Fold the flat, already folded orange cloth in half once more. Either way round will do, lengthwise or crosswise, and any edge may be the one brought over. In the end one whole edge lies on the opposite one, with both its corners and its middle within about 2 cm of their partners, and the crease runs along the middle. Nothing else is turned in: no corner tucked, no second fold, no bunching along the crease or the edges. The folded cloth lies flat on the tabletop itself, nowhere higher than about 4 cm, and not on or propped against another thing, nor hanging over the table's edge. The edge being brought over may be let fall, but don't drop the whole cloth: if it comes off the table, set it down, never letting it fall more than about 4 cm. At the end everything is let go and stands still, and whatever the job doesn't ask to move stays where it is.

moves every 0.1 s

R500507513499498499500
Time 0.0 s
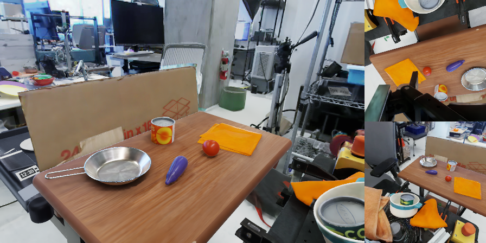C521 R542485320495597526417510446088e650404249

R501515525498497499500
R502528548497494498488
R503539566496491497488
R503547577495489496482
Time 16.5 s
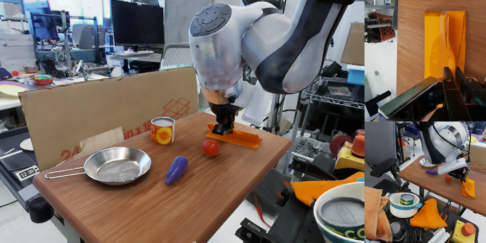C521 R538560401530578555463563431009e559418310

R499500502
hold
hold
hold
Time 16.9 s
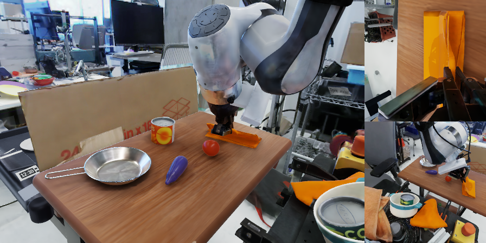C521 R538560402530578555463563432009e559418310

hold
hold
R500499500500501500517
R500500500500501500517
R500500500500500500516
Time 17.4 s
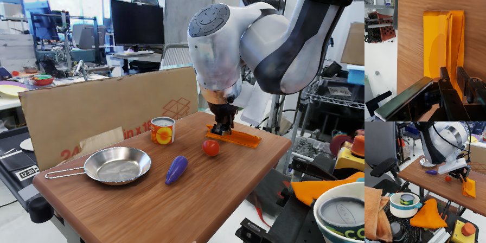C521 R537560402530578555463563432022e559418310

R501500500500500500507
hold
hold
hold
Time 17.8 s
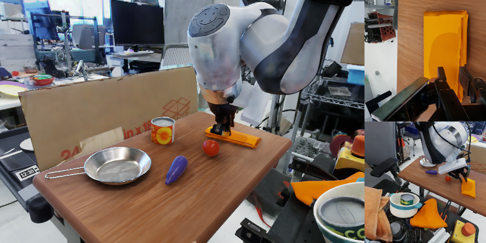C521 R537560402530578555462563432025e559418310

hold
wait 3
R498491495497500502500
R495482491493500504500
R494466489486500507513
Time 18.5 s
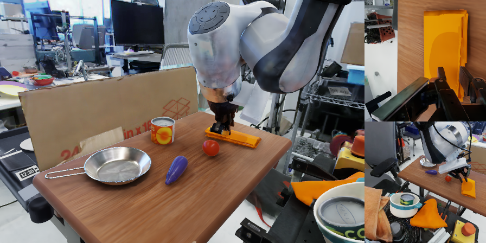C521 R537559402529579553461561431026e561417311

R495452487480499510513
R501441492476498513533
R507435496475498514524
R511440499475497514540
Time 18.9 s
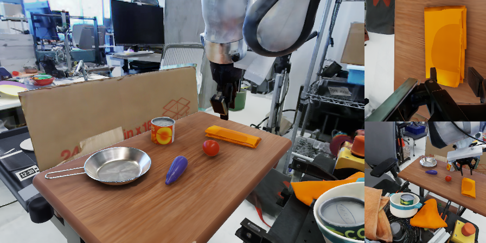C521 R536546403519592534453539421049e576407316

R512447499475497513540
R508466495482496509535
R502480492489496505526
R497492490495496502518
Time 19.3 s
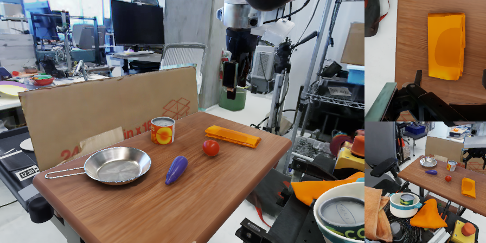C521 R539536405510598519451522416083e588401317

R494497489497497501510
R495498491497497500500
R498498493498498500500
R499497495
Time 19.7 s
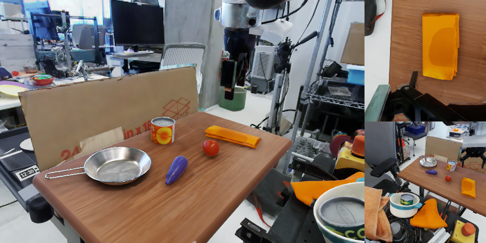C521 R538536403510598517452520414089e588401317

R500496498
R501496499
R501496499
R501498499
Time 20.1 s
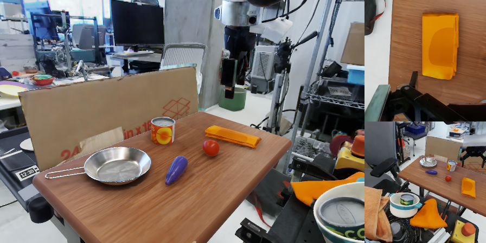C521 R538535403510598517453520414089e588401317

hold
hold
hold
hold
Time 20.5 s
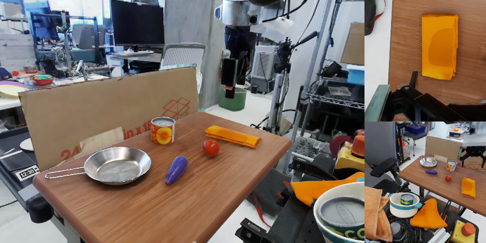C521 R538535402510598517453520414089e588401317

hold
hold
hold
hold
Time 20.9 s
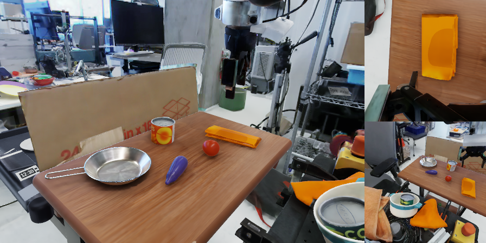C521 R538535402510598517453519414089e588401317

hold
hold
hold
hold
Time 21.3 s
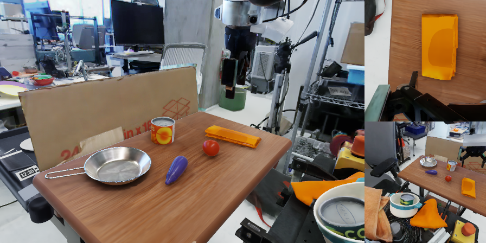C521 R538535402510598517453519414089e588401317

hold
hold
hold
hold
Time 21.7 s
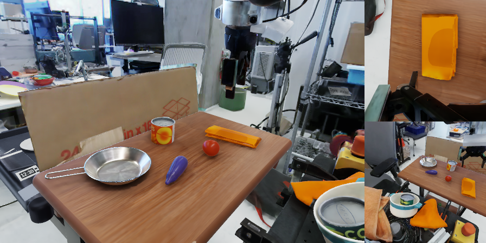C521 R538535402510598517453519414089e588401317

done
